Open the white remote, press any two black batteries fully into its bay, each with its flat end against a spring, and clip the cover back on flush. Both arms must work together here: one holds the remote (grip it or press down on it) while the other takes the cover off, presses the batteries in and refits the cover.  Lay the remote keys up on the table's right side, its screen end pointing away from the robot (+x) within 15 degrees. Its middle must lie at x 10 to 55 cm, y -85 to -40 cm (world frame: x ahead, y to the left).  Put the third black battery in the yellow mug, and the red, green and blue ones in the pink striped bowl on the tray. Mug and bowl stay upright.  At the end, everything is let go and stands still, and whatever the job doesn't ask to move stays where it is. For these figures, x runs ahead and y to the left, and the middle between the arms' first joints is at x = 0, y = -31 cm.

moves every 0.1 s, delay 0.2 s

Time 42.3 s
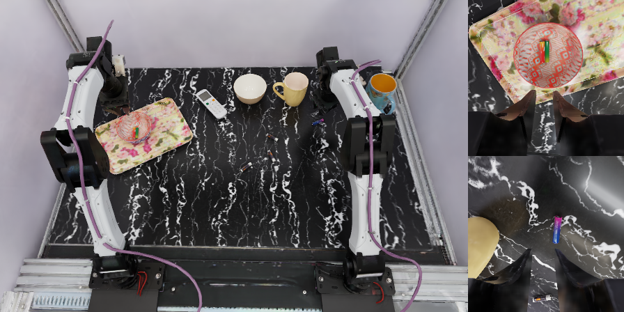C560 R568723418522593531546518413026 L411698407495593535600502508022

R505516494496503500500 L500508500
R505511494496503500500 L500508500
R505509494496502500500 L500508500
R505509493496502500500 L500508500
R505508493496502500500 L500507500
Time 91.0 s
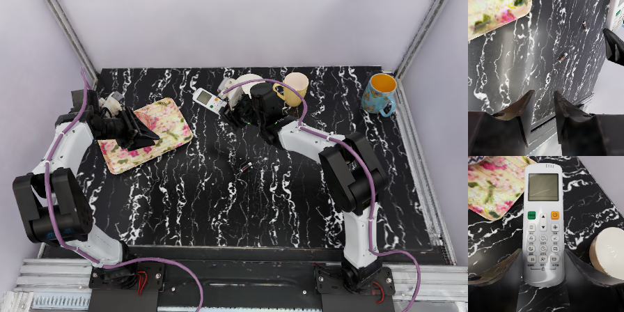C560 R490697401423530556547469582046 L442696377567560544558421520034

R515454440551470502490 L561477462493523455525
R516460440551471503490 L562478458492526457518
R517466440551472503490 L554479463493523464524
R518470439552472504490 L547483468494519471513
R517474441550474504490 L538484479498513481509
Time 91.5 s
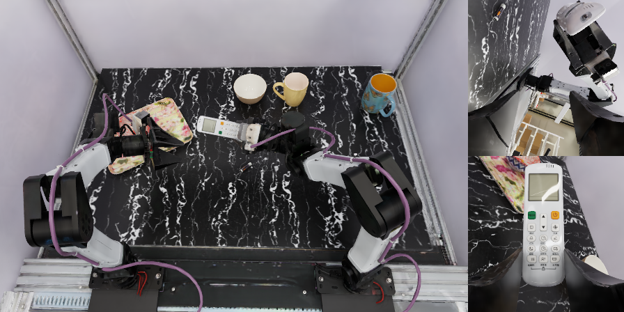C560 R498694377406511532516430570046 L465692362596521520516405526069

R516478443549475504490 L534486486501509487500
R512478453542480504490 L524492490501506492500
R510478463535484505490 L511497495501503495500
R506478476525489504490 L501502499
R504480486518494504490 L499507499
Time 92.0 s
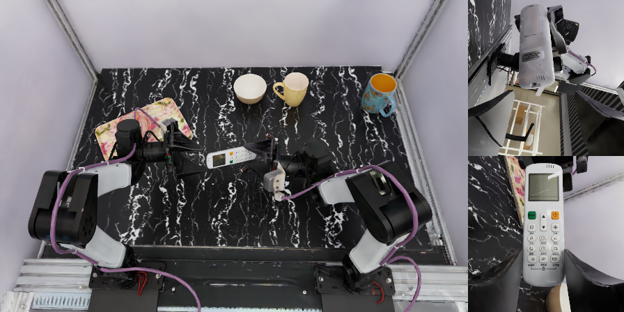C560 R502694360401501510503407538046 L476686357599508510505403525074

R502484493511497502490 L499511498
R502488496507499502490 L498512498
R502491497504499501490 L499512499
R503491498504500501490 L499507500
R503492498 L499503500
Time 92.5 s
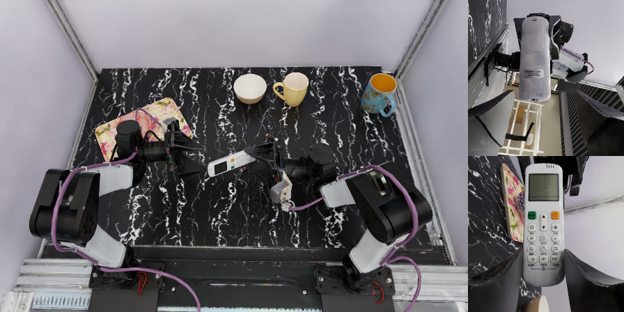C560 R502691358400499506503404528046 L476688357599507511504404527074

R502494499
R501498500
R500502501
R500503501
R500503501
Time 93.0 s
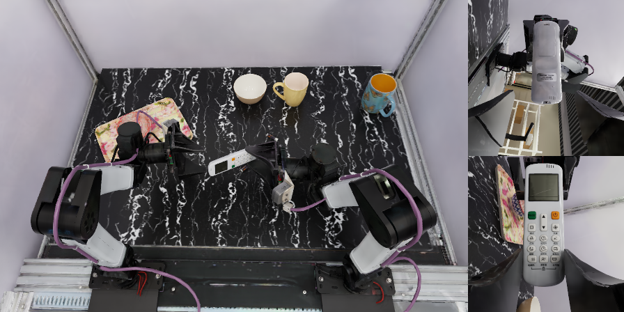C560 R503689357400498506504403525046 L476688357599507511504404526074

R500503501
R500503500
R500503500
R500503500
R500502500
hold
L507499496
L515499493
L523498490501501500500
L529495490
L530492491
L528491494503498500500
L519491498503497500500
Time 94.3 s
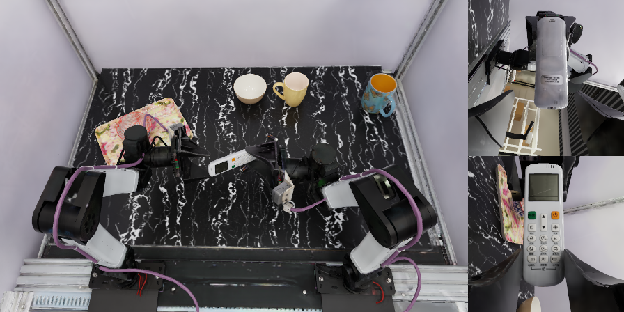C560 R503689357400498506504403525046 L483690352599508508506404527074

L512490501503496499500
L506490503503496499500
L504491502502497499500
L503491502502498499500
L503491501502498499500
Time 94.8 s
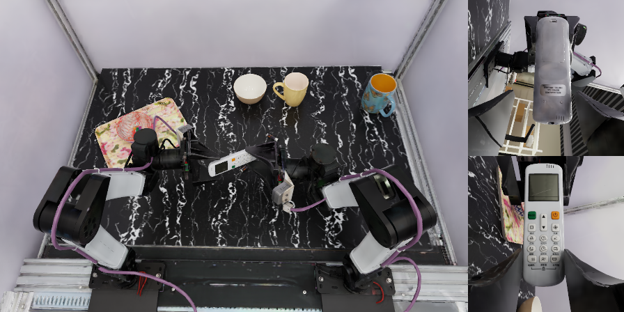C560 R503689357400498506503403525046 L486690352599509509506404527074

L503492501
L503495500
L502498499501500500460
L501500500500501500460
L500500500500501500466
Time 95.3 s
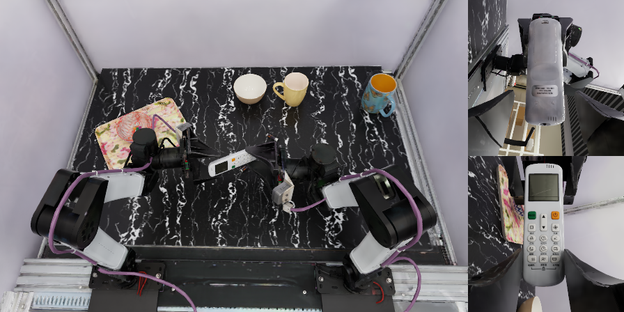C560 R503689357400498506503403525047 L487687352599508511505403525055

L500500500500501500485
L500500500500501500484
L500500500500501500484
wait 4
R500500500500500500538
R500500500499500500538
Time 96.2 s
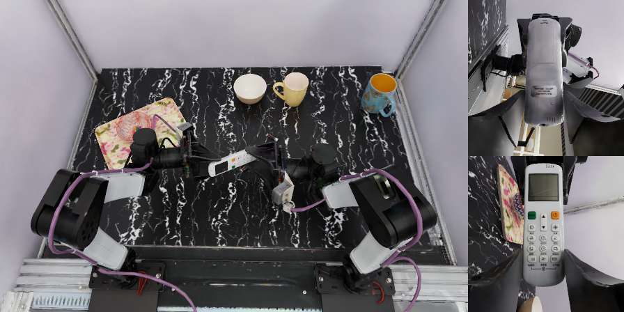C560 R503689357400498506503403525047 L487687352599508511505403525047

R500500500500500500533
hold
hold
hold
hold
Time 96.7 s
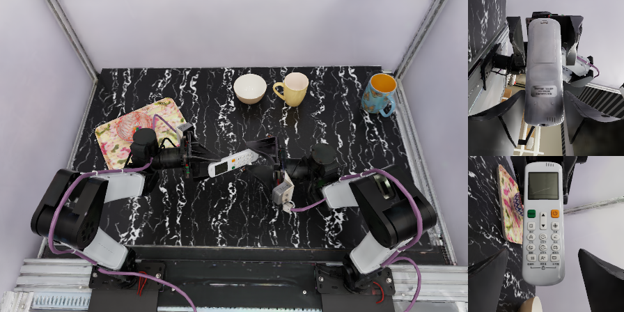C560 R503689357400498506503403525083 L487687352599508510505403525047

R503498496
R506496492
R510494487
R511489485
R516485483 L503503500505499502490
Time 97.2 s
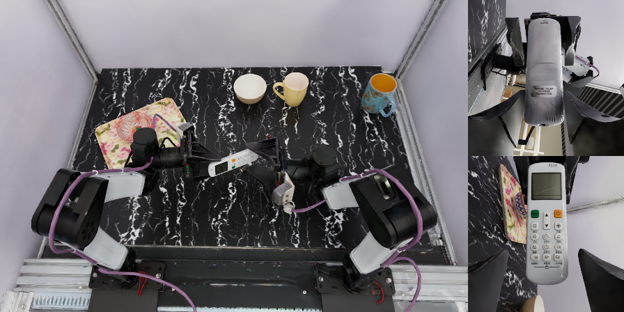C560 R505690355400499507503404526083 L487687352599508510505403525047

R519486483 L507505500509498504490
R530489483 L514511501519497508490
R537490484 L520514501527495511490
R537493485497497500500 L524517503535494514490
R531494485496496500500 L525518504541493516490
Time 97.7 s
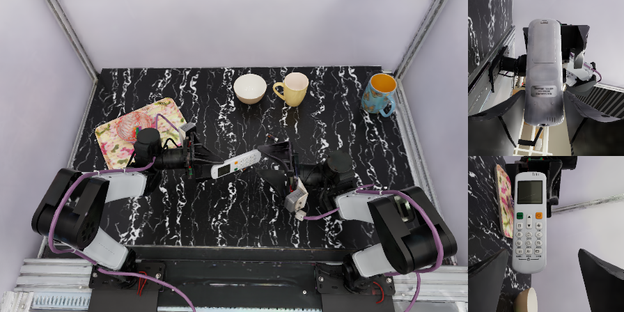C560 R516684351400497509505403523083 L492692351599513511512401511047

R518498487492497499500 L525519507544493518490
R508498490489499499500 L525519508546493519490
R503501495480505499500 L523518510546494520490
R504509501469510498500 L522517511546495521490
R506517507458515497500 L522515513546496522490
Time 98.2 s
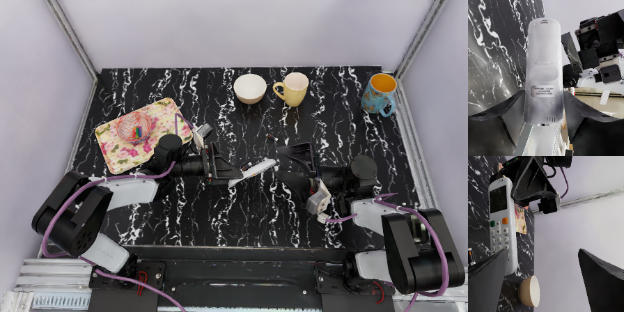C560 R523682347401498510505405531083 L503701348595525520530411465047

R507521512453519497500 L522514513546497523490
R507522515450521496500 L521515513545498523490
R507523515450522495500 L520518514544498524490
R507523513450523494500 L519522514543498525490
R508523511451523493500 L518523514542499526490
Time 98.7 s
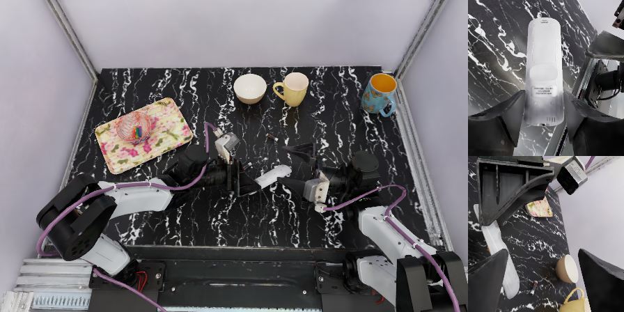C560 R525687350404508527513426566083 L512707346590533529544445429047

R509523510452524491500 L516526514539499524490
R509522509454524489500 L514529516536498521490
R509524508455525487500 L507529516527497514490
R510525506456526485500 L502524517519496506490
R512525505458526483500 L501511517513495499490
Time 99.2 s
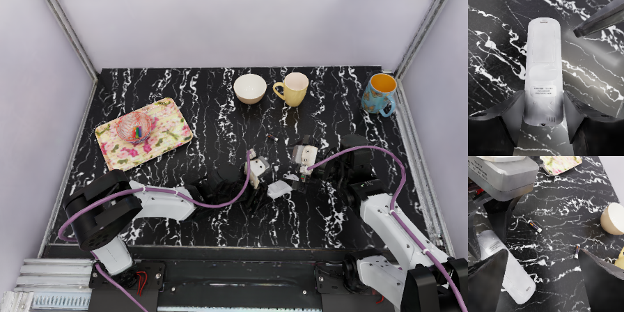C560 R528694356417538541532472590083 L520725345579547538547493412047

R513523505460527481500 L501504515510495495490
R513521505462527479500 L500503511508496494490
R514521504464527477500 L498504507506496494490
R515520503467527474500 L497505505505497494490
R516520502469527472500 L495507504504497494490
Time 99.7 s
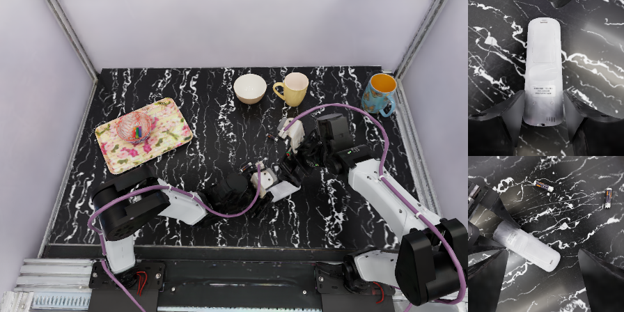C560 R531704360442573536557505582083 L521729347580543543547500412047

R516519501471526469500 L495510503504497495490
R516519501472525468500 L493512503503497496490
R514525498475524468500 L492510502502497498490
R512530494476523469500 L490508501501497499490
R505533487484516477500 L489508500500497501490
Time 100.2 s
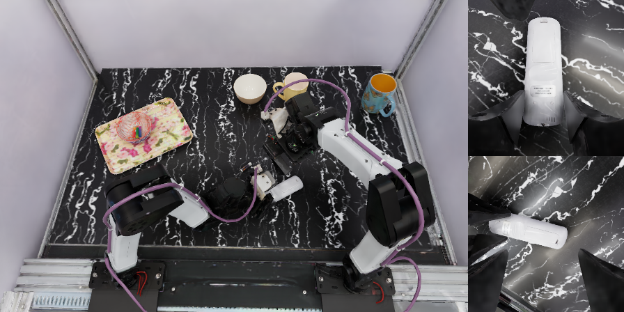C560 R535714363479597515580508560083 L523731348582536544547500412047

R498532484491510485500 L489507500500497501490
R494523485497505492500 L489507500500497501490
R492519488500503496500 L489507500500496501490
R493513496 L490507500500497501490
R495508500 L492507501499497502490
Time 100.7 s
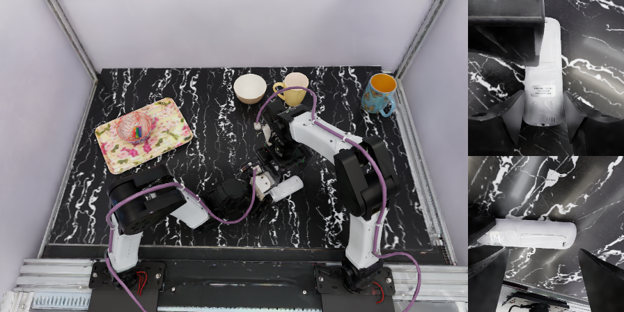C560 R534726358495600503586503550083 L522731348582535545548501412047

R497503501 L494507501499498502490
R498501500 L495507501498498502490
L495506500498498502490
R499500498 L496506500498498502490
R499500498 L496506500498499502490
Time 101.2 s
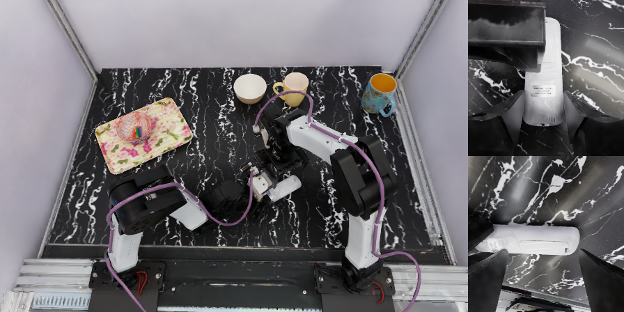C560 R533727359495600505587502549083 L521731348582534546549501413047

L496506500
L497506499
L497506499
L497506499
L497506499
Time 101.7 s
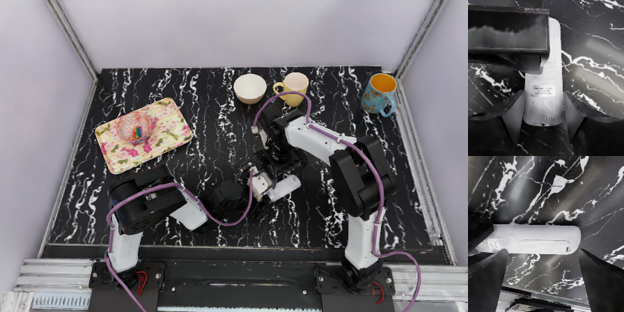C560 R533727359496600505587501550083 L521731348582534546549501413047

L497506499
L497506499
L497505499
L497505499
L497505499
L498505499
L498504500
L498504500
L498504500
L498503500
L498504499
L498504499
L498503499
L498503499
L498503499
L498503499
R502501498500501499500 L498504499
R504502495501502498500 L498506499
R504501496 L498506500
R503499498 L498506499
